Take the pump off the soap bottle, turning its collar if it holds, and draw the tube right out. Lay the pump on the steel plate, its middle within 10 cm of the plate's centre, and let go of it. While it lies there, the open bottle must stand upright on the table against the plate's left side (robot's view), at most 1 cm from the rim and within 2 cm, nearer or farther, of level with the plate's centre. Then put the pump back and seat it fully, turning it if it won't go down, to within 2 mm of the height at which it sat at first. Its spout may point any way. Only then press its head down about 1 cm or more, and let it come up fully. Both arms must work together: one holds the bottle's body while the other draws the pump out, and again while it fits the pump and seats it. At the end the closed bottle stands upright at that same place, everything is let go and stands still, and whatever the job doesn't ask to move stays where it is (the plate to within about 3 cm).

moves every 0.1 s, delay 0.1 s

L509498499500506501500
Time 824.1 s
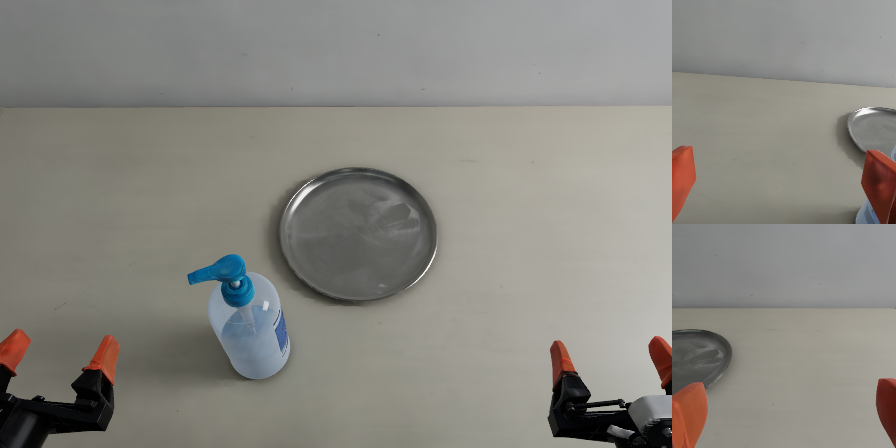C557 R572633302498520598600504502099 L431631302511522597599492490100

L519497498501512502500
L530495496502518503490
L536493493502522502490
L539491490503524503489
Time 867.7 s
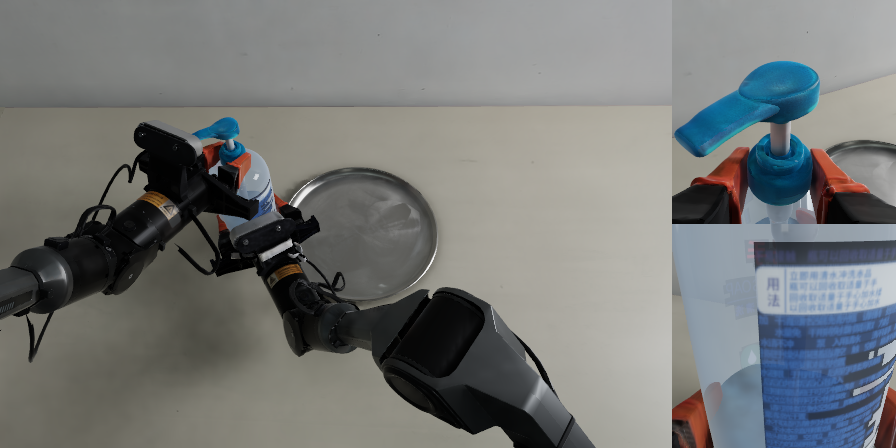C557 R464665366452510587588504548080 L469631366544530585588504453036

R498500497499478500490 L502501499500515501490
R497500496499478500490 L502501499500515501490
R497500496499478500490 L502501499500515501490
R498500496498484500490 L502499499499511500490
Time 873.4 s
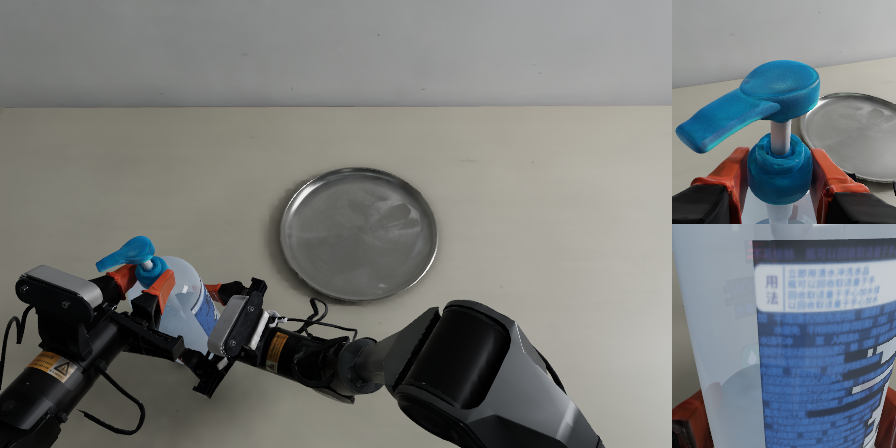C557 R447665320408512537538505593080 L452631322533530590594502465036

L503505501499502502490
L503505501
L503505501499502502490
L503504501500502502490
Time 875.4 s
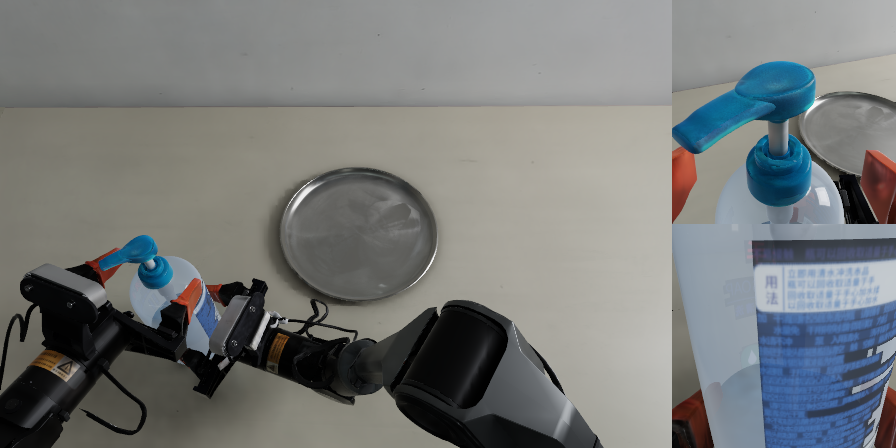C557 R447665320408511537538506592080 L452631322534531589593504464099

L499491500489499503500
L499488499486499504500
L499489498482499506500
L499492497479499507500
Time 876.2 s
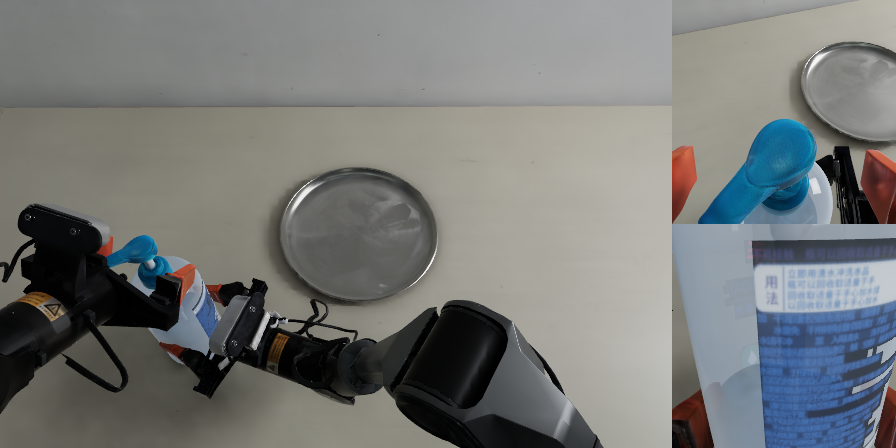C557 R447665320408511537538506592080 L452624323526566571593502464099

L501506500476500508500
L500505501476499508500
L499506501476499508500
L500507501476499508500
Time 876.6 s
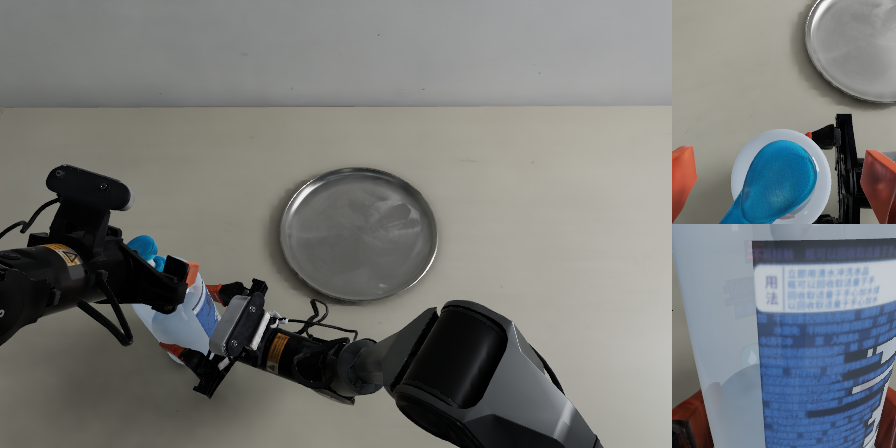C557 R447665320408511537538506592080 L452625324519582554593502464099

L499510501477498508500
L499513500477498507500
L498519498478498507500
L497523497479498507500
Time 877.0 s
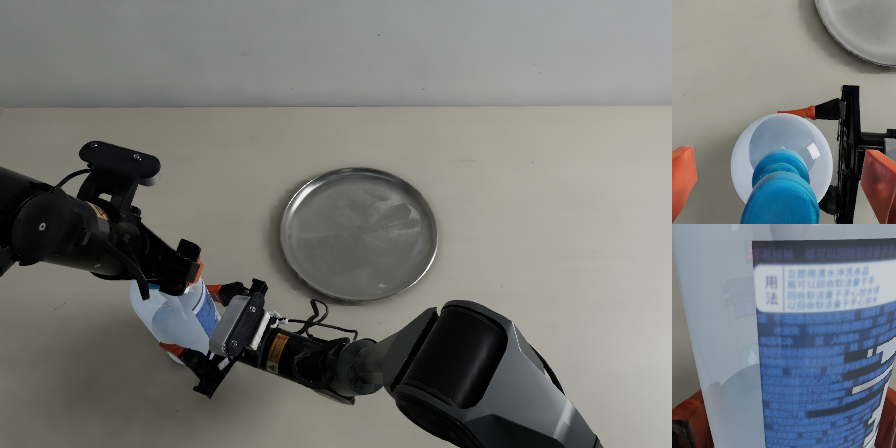C557 R447665320408511537538506592080 L453629324509595529594502465099

L496528494481498506500
L496530491483498505500
L495531488485498505500
L494535486485499505500
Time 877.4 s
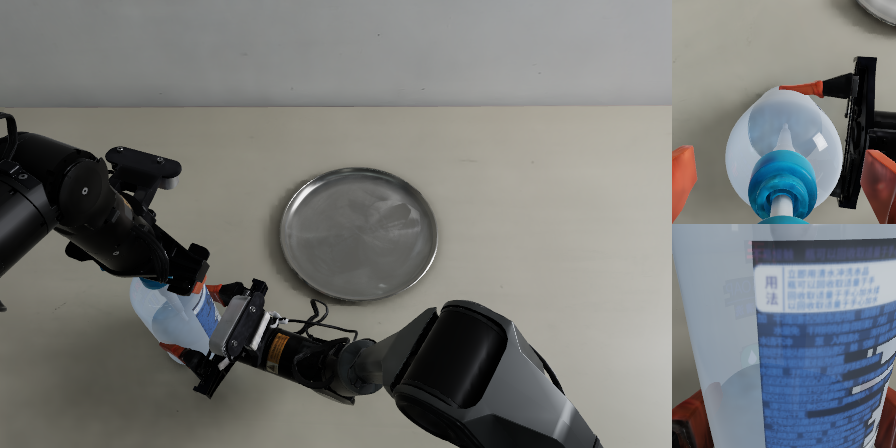C557 R447665320408511537538506592080 L452634323504599515594502466099

L494534486486499504500
L493537483485499504500
L493541481484499505500
L493543481483499505500
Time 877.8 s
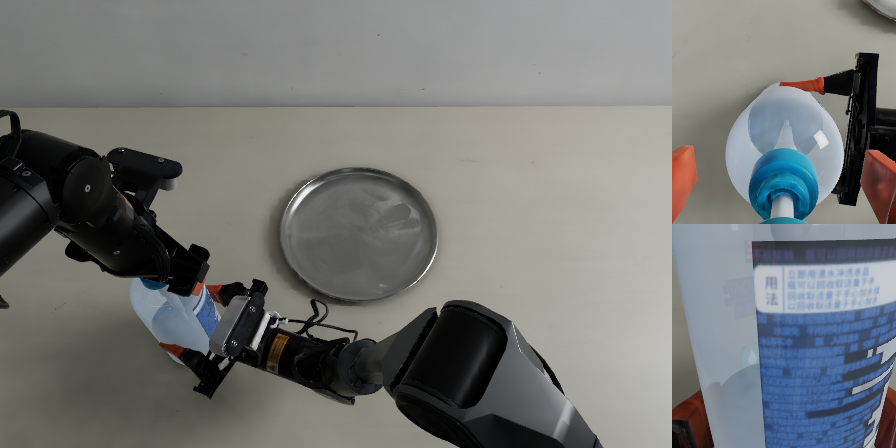C557 R447665320408511537538506592080 L452634323503599514594502466099

L492544479483499505500
L492545478483499505500
L492546478482499506500
L491546477482499506500
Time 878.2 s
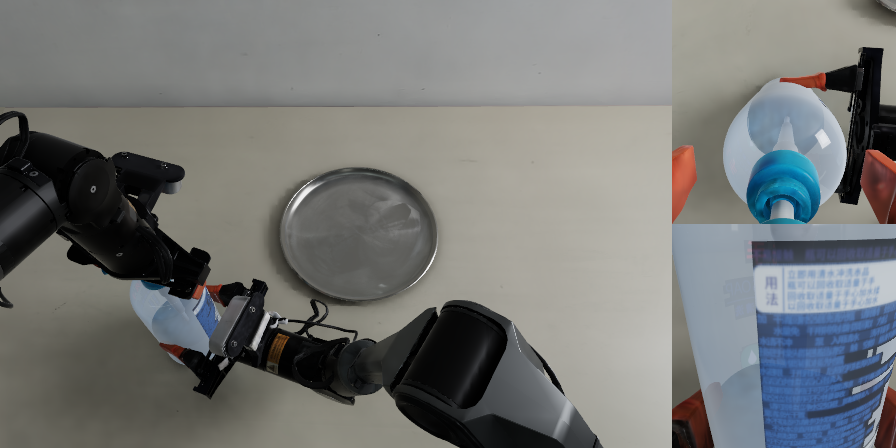C557 R447665320408511537538506592080 L452636323502599512594502466099

L491547476482499506500
L491547476481499506500
L491545476482499506500
L491544477483499505500
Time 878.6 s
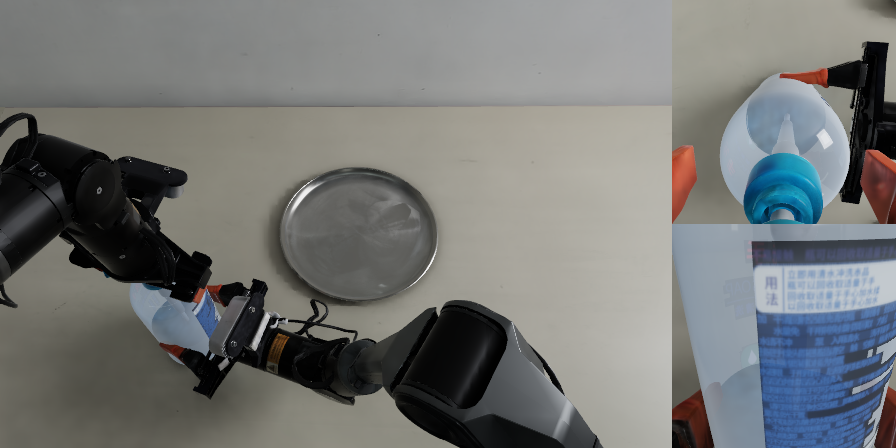C557 R447665320408511537538505592080 L452638322501600509594502466099

L491542477484499505500
L492541478484499505500
L492541478484499505500
L492541479484499505500
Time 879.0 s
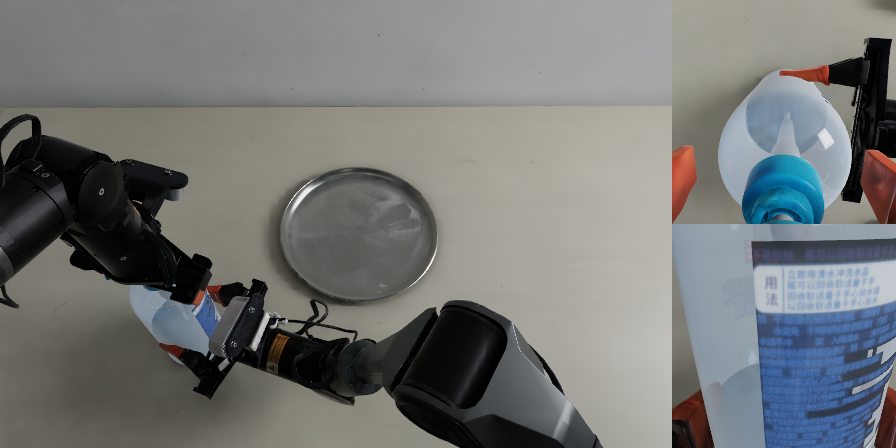C557 R447665320408511537538505592080 L451638322501600508594502466099

L492540479484499505500
L492540479484499505500
L492540479485499505500
L492540479485499505500
L493533482487499504500
L495526486490499503500
L496516492494499501500
L498505497499499500500
L500494502503500499500
L501488505506500498500
L501480504510500496500
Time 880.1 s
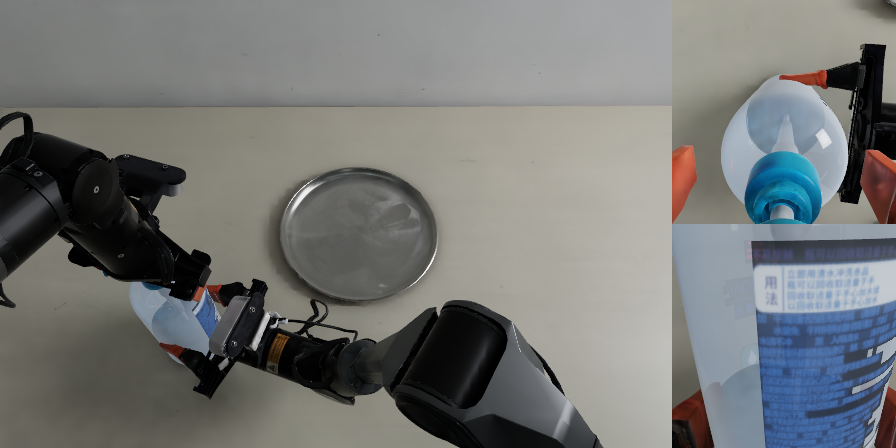C557 R447665320408511537538506592080 L452635323503599512594502466099

L501474504514500495500
L499467497518501494500
L498461492521502493500
L498472492515501495500
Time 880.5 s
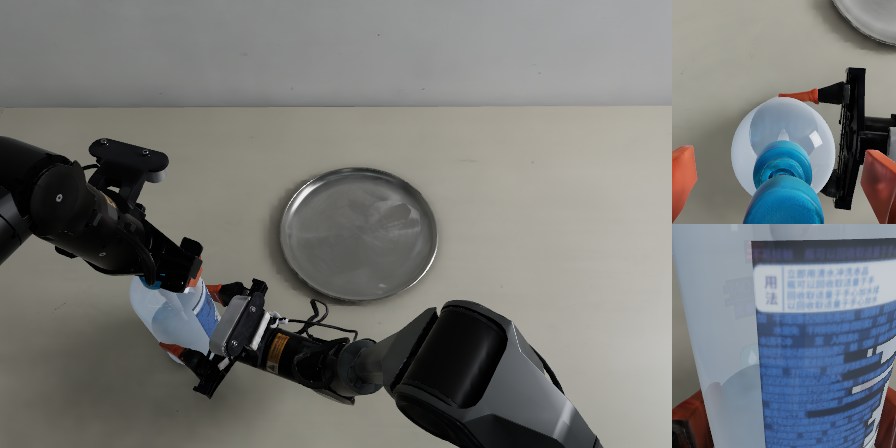C557 R447665320408511537538506592080 L452627323508596526594501466099

R500494500501500501490 L497473489514501496500
R499487501502500502490 L495472484515502496500
R499485501502500503490 L495473484514501496500
R499475505503501504490 L494471483515502496500
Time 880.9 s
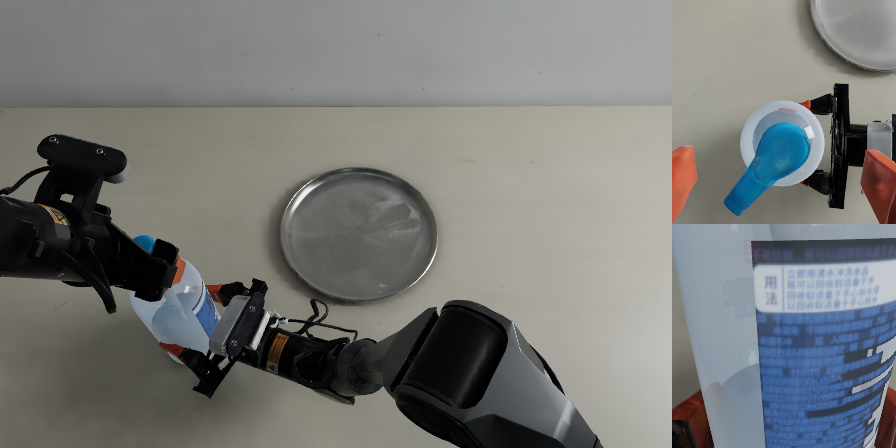C557 R447665320408511537538506592080 L451617319514590542594501466099

R499464510504501507490 L494470481515501496500
R502457521505503508490 L495479486511501497500
R504450531507506509490 L497489493506501499500
R507448542508508510490 L499498499
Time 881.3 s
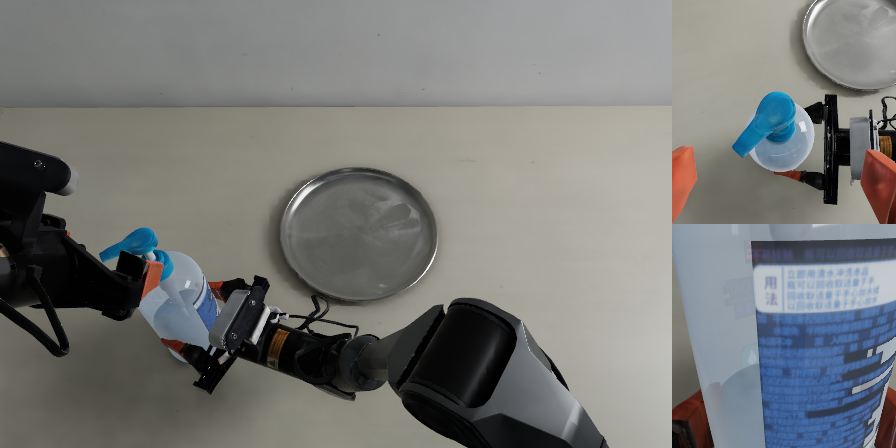C557 R448664322409514538539508592080 L449608314519582554594501465099

R507447548508509511490
R506449543508509511490
R507452543509509511490
R507455544509509510490
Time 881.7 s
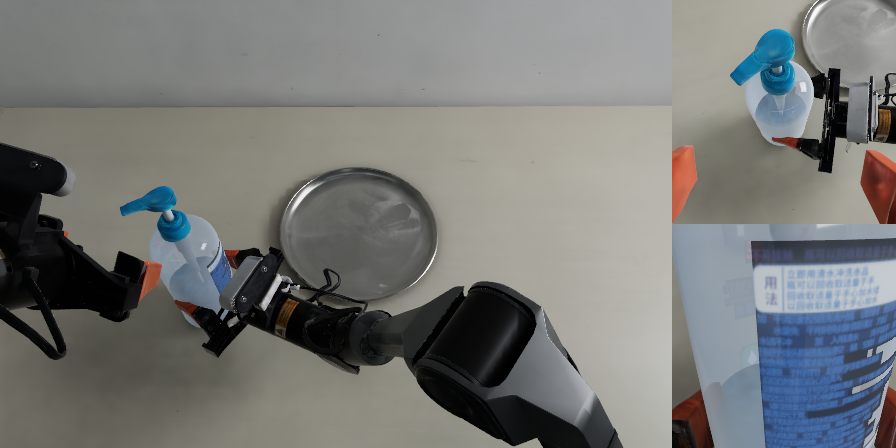C557 R452661334413514546548507588080 L449608314519582554594501465099

R506456542509508510490
R508460546509509510490
R509464545508509509490
R508466540508508508490
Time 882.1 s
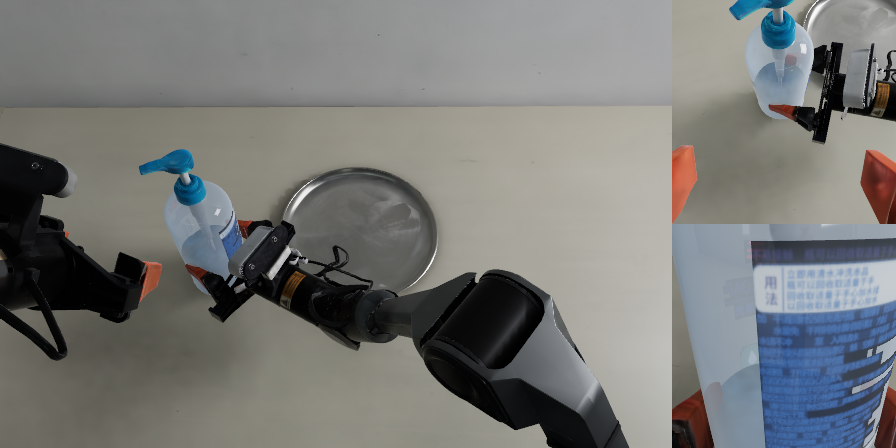C557 R455659346417512554555507583080 L449608314519582554594502465099

R507466536508507508490
R505465531509506508490
R503464527509506509490
R502464524509505509490
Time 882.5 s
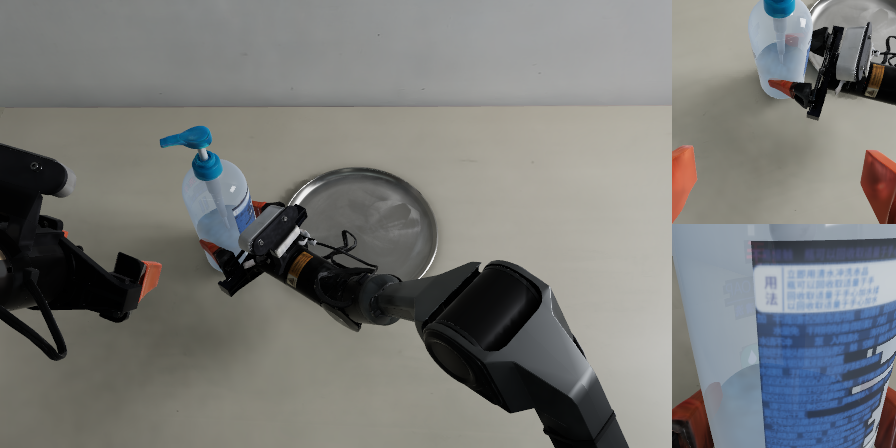C557 R458660356421513560561507579080 L449608314519582555594502465099

R501463519509504508490
R500463517510503508490
R500463516510503508490
R500463516510503508490
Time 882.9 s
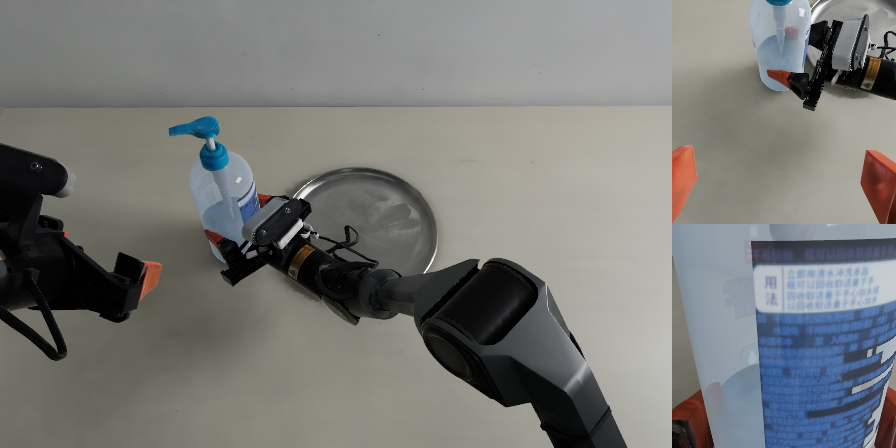C557 R459661360423513563564508577080 L449608314519582555594502465099

R501462517510503508490
R501462517511503507490
R501462516511502507490
R500461513511502507490
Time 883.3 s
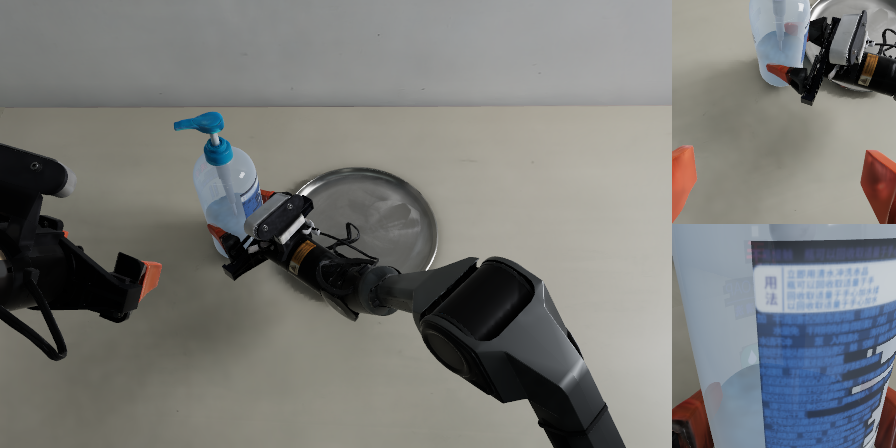C557 R460661362424513564565508575080 L449608314519582555594502465099

R499461510510501508490
R498461508510501508490
R497461507510501508490
R497460507511501508490
R497460507511501508490
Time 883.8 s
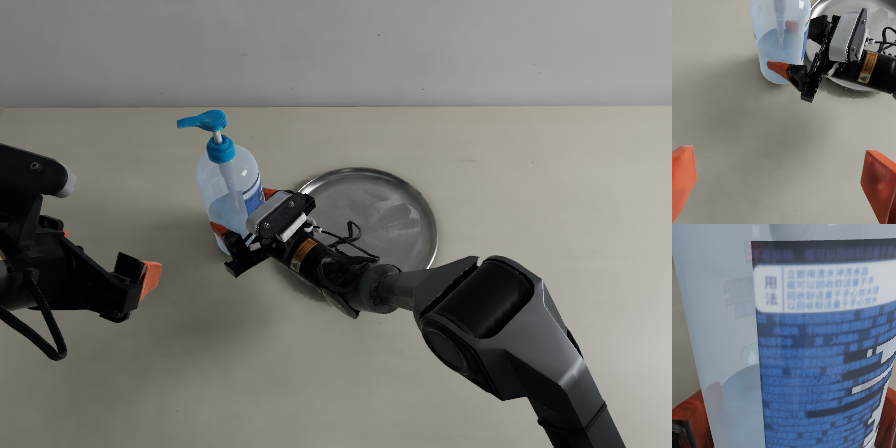C557 R460662364425513565566508575080 L449608314519582555594502465099

R498463506510500507490
R499470504507500506490
R500479502505500504490
R500489501503500502490
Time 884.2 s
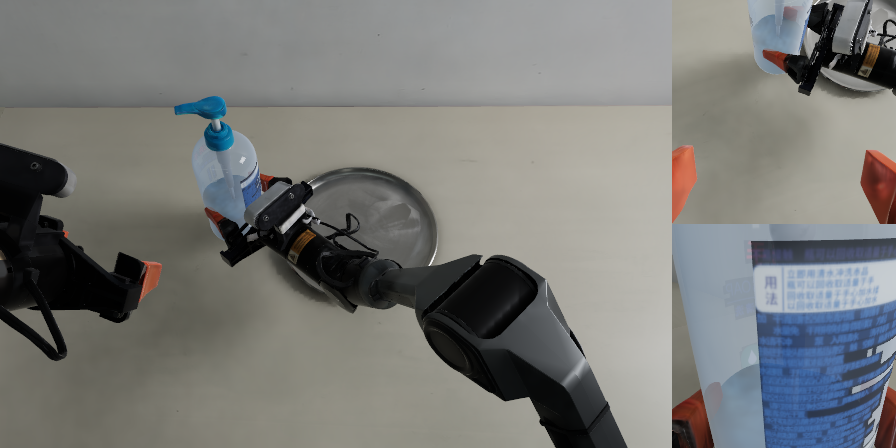C557 R460654366425504566566506575080 L449608314519582555594502465099

R500497500
R500502500
R500503500
R500503500
R500502500
R500502500
R500502500
R500502500
R500502500
R500502500
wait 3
R502507499499500499490
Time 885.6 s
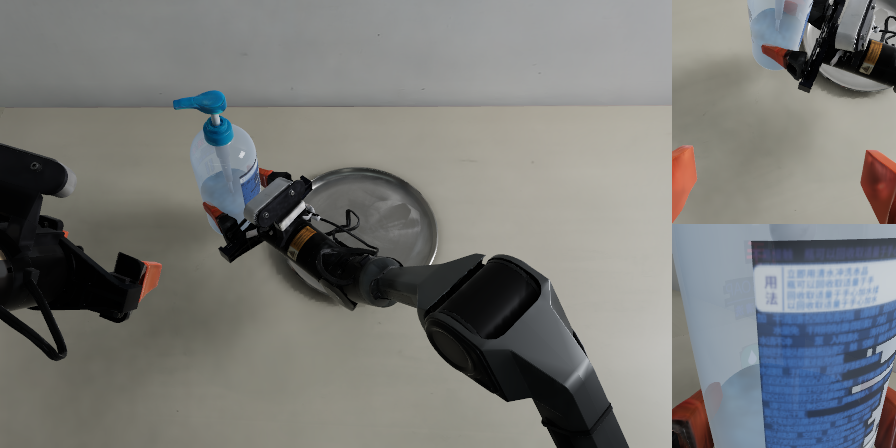C557 R460652366425502566566505575080 L449608314519582555594502465099

R503513499498500498490
R506521499497500497490
R508529498496500496490
R507527498497500497490
R506526497497500497490
R505522497497499497490
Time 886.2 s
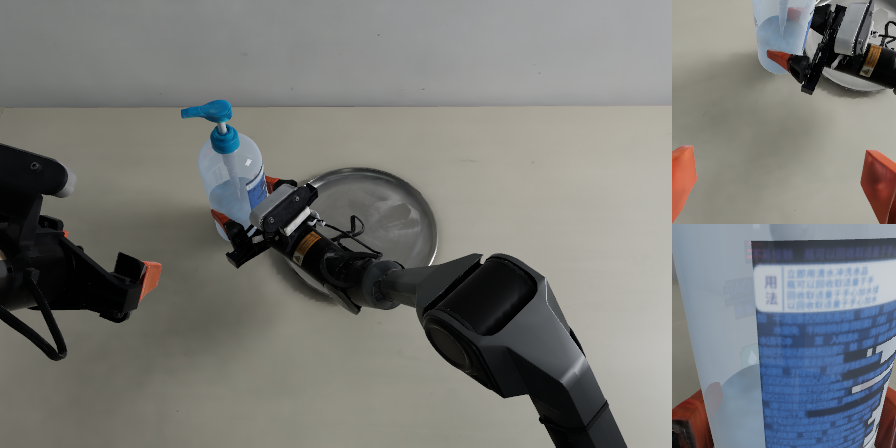C557 R462658366426507567567505574080 L449608314519582555594502465099

R505518497
R504516497
R504516496498499498490
R503515496
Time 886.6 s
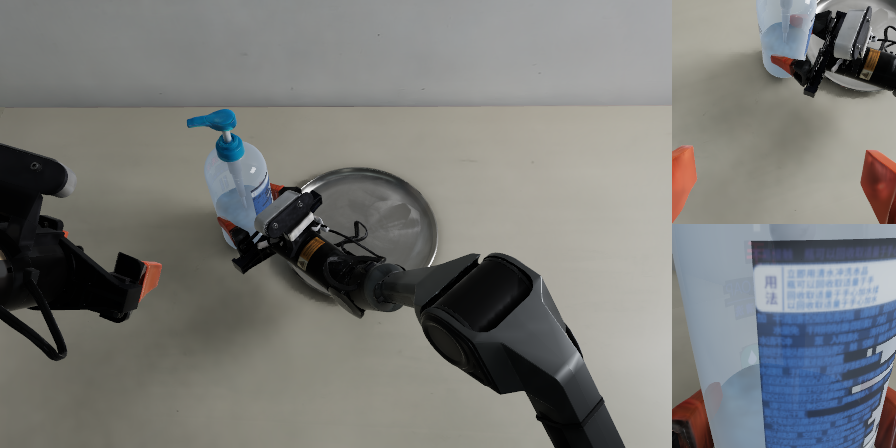C557 R463662366426510566567505574080 L449608314519582555594502465099

R502513496
R502514496
R502515496
R502513496499499499490
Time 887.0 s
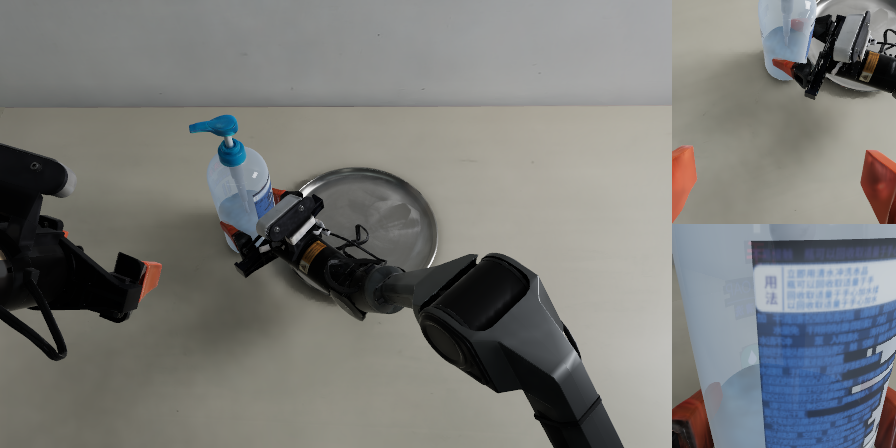C557 R464665365426511566567506574080 L449608314519582555594502465099

R502511497
R502511497
R502511497
R502511497
R502511497
R502510497
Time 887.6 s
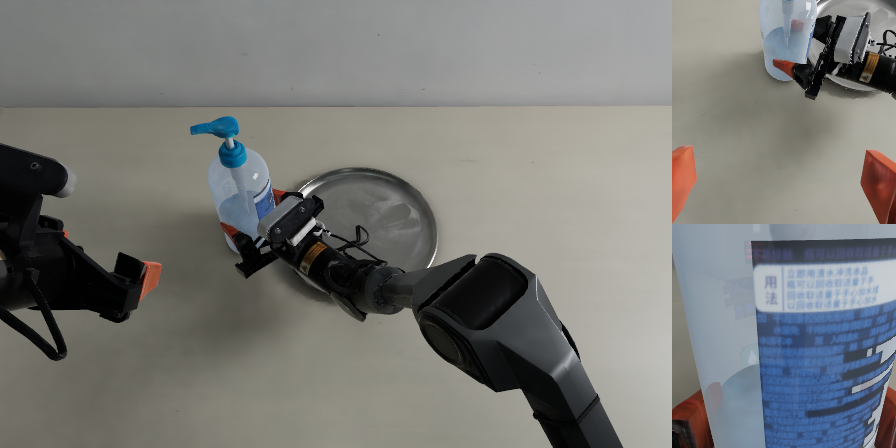C557 R464665365426510566567505574080 L449608314519582555594502465099

R501510497
R501509498
R501509498
R501509498
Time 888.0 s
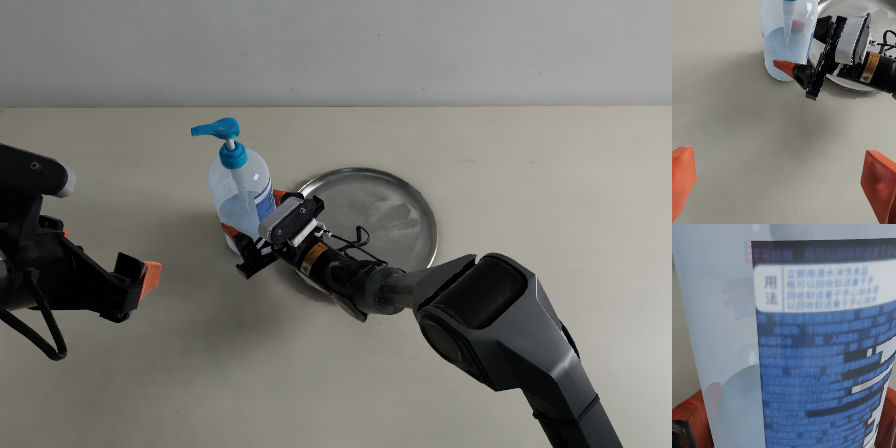C557 R464665365425509566566505575080 L449608314519582555594502465099

R501508498
R501508498
R501508498
R500507498
R500507499
R501507499
R500506499
R500506499
R500506499
R501506499
R501505499
R501505499
R501505499
R501505499
R501505500
R501502499499500499520
R500499499499500499520
R504499497499500499517
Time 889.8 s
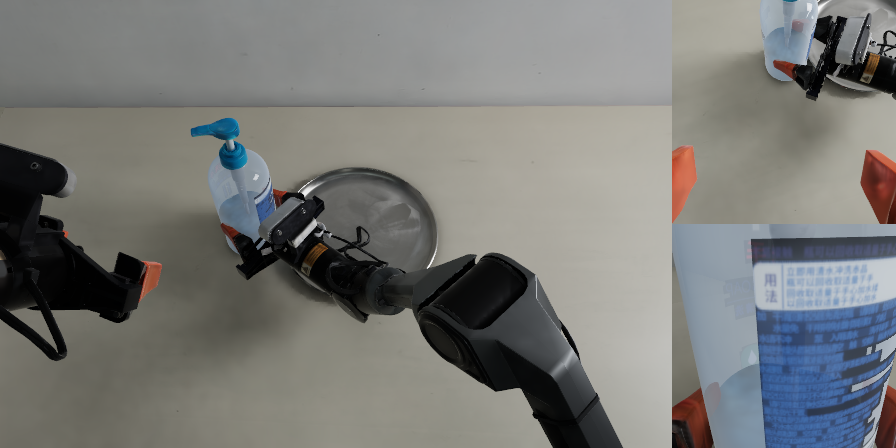C557 R464666365425511566566505575089 L449608314519582555594502465099

R506491496
R510482492503500503500
R514474489504500505500
R519463485506501506500
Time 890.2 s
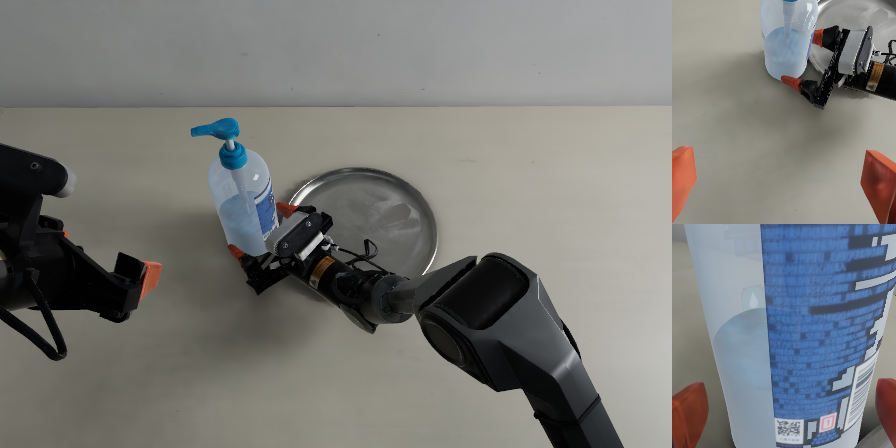C557 R468673360426519565567506574098 L449608314519582555594502465099

R523457482507502507500
R526449478508505507500
R526444475508507508500
R524436471509511508500
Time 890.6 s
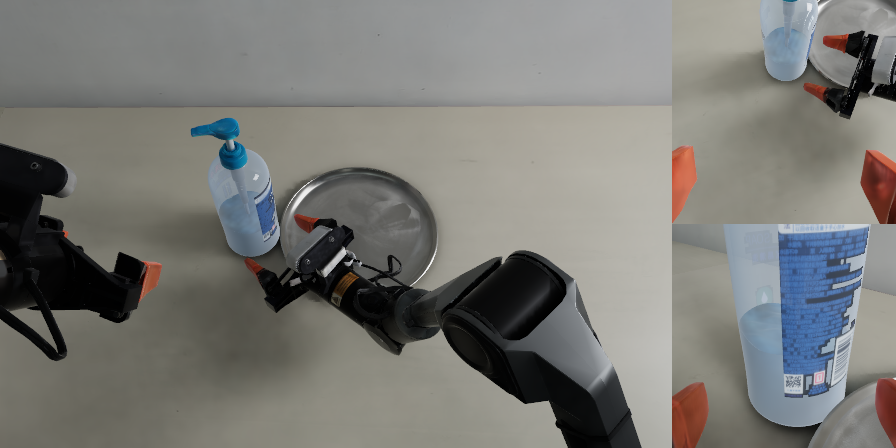C557 R477667352428519566568506573098 L449608314519582555594502465099

R520431467509513508500
R519429467510515507500
R519430468509516507500
R518437473509516507500
